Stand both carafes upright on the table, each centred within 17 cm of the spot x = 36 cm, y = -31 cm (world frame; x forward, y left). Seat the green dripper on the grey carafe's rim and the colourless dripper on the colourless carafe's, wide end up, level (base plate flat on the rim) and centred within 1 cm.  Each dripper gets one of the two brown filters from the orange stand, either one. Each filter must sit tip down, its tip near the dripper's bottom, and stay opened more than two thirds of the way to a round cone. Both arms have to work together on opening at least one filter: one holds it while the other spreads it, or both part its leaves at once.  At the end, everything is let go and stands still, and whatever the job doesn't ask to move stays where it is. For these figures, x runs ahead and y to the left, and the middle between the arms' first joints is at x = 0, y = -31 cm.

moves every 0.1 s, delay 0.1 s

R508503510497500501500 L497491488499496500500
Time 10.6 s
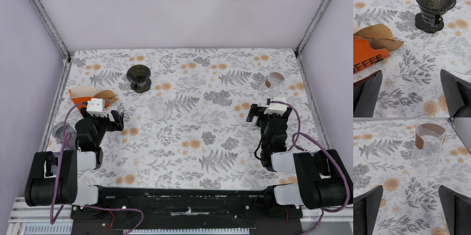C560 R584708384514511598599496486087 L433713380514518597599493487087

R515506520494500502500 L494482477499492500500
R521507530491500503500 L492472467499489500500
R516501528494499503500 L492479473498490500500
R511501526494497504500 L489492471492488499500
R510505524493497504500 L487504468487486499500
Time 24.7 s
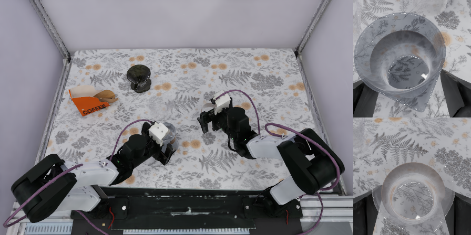C560 R529715381449532580584500554086 L490720352564536568573502431087

L500498501
L500498501
L500498501
L500498501
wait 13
R506496490 L491491491
R511491482 L482484482
R514490477 L477482477
R517488471 L477474477497499503500
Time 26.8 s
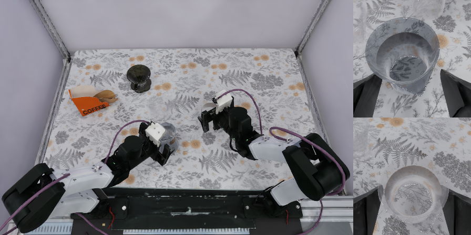C560 R529710379448528581584500554086 L488714350565531569573501431087

R519491467495500497500 L478474478494499507500
R515483473493500496500 L479467493490498509500
R511476481492500496500 L481454509489497506500
R503481492489499495500 L479469525486496506500
R497484499487498495500 L478490531484497506500
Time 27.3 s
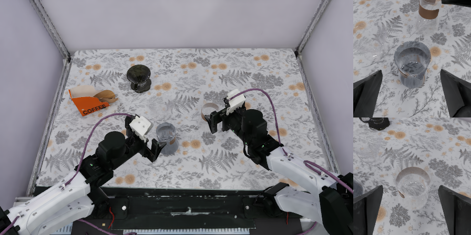C560 R534692372448524582584500554086 L480689350563527573576500435087

R494489501487497495500 L480504530483500505500
R496501499487497495500 L489506519487503503500
R492503503486497496500 L492498521490504500500
R488504507484496496500 L492491526493503498500
R483498511484495497500 L487490536492501498500
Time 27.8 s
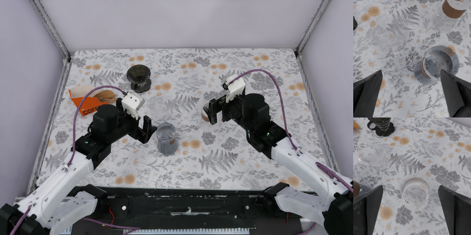C560 R531682373446530579583502556086 L473692360558542570579491440087

R486499509487495498500 L490492530493501498500
R486506509486494498500 L491495528493502498492
R484513509484494498500 L490498529493502498492
R480514513482493498500 L486501538492501498494
R483514510485494499500 L488501531493501498500
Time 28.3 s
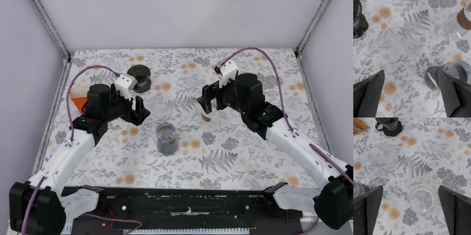C560 R525677379442539572580508560086 L466691373556547568581483444080

R483520509485494499487 L489503530493501498491
R483527509485494499487 L489504530493501498491
R478530513484493499490 L485506537493500498493
R482528511487494500500 L487506530494500498500
R483529511487494500489 L487508529493500498492
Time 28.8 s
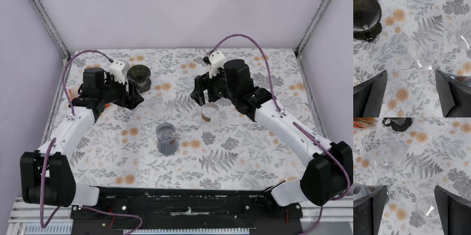C560 R517680384438549562576516563074 L459693387555551566583476450071

R482530511487494500490 L488507531493500498492
R478530515486493501493 L485507539492499498494
R482529512487494500500 L487508531493499498500
R483532509487494500490 L486510528492500498491
R483531509487493500490 L486510529491500497491
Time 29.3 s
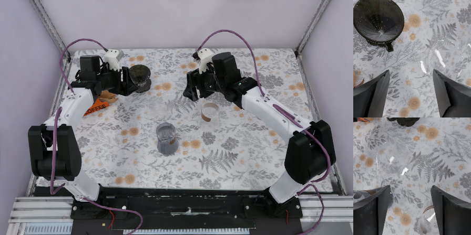C560 R510687389434555551572524565062 L453697400553555564585471455063

R480532513486493501492 L483509537491499497493
R483530510487494501500 L486510529492499497500
R486531507487494500492 L486512525490499497491
R487529505487494500493 L487512525490499497492
R485526507488494500495 L486510530490499497494
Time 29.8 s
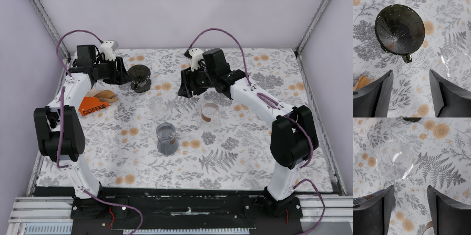C560 R503694394431560540567533567046 L446699414552559562585465461047

R488526506489495500500 L487512524491499497500
R491527502489496500495 L490513516490499497495
R493525500490496500495 L493511511491500496495
R494522501491496500500 L494508511492500496500
R494521501492496499500 L494508509493500496500
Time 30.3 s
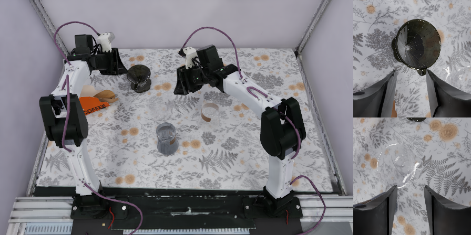C560 R499698397429562534564538567042 L441702424551562560586462466043

R496520500492497499500 L495508507493500497500
R497520499492497499500 L496508505493500497500
R498520498492497499500 L497507505494500497500
R497520499493497499500 L497507504494500497500
R497521499493497499500 L496508504494499497500
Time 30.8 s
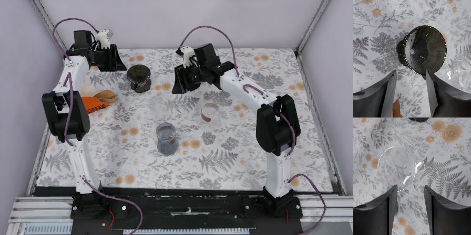C560 R497699398428563531563539567042 L440703427551563558586461467043

R498520499493498499500 L497507503495499497500
R499519498494498499500 L498506500495500497500
R500518497494498499500 L499506498495500497500
R500517497495498499500 L499504499496500497500
R500516497495498499500 L499505499497500497500
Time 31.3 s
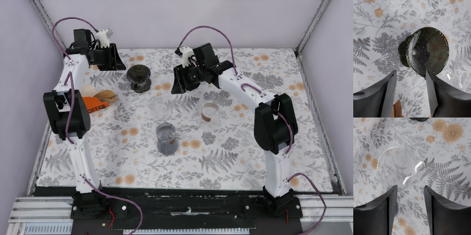C560 R497700398428563530563540566042 L439704429551564557586460469043

R500516497495498499500 L499505499497500497500
R500515497495498499500 L499505499497500498500
R501510498497499500500 L500503499
R501503499
L502499499
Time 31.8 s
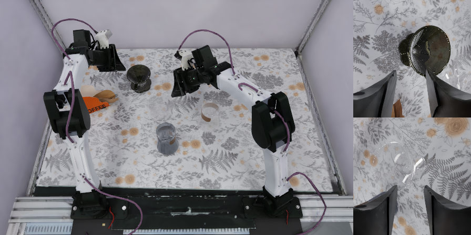C560 R497705397429565525563543565042 L438705428552565555585457471043

R500498500 L501498500
hold
hold
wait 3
R493509502 L506509504
R488517503 L510518508
